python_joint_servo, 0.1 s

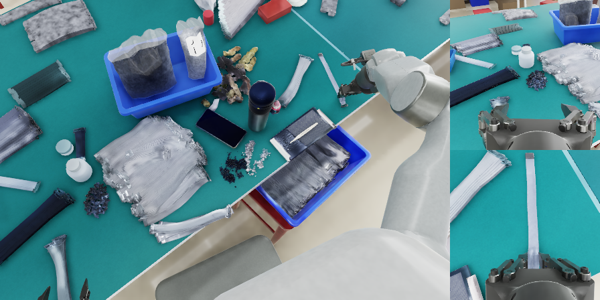R joints 29 39 -139 41 135 -26 -24, 539 -665 12, 30 -5 -95, -17 -98 0, 20. L joints 116 -70 -71 -135 -24 34 31, 298 336 180, 78 -21 -58, -24 -97 2, 89. Camera 116 1 1051, 36 -17 -92, -42 -91 0
right.servo_j([0.513, 0.687, -2.426, 0.713, 2.350, -0.458, -0.417])
right.gripper.move(0.020)
left.servo_j([2.016, -1.221, -1.246, -2.358, -0.413, 0.592, 0.541])
left.gripper.move(0.089)

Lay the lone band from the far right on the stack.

right.servo_j([0.611, 0.666, -2.454, 0.767, 2.313, -0.467, -0.412])
right.gripper.move(0.000)
